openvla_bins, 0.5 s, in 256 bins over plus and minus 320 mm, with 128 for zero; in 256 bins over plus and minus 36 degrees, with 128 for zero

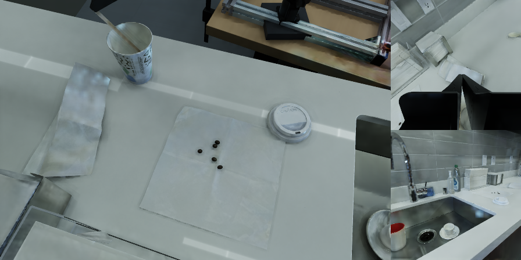R -172 -219 490, -59 80 11, -55 -50 67, 0. Camera 516, 2 -46 -89

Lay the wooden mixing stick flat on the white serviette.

128 123 119 127 126 129 0
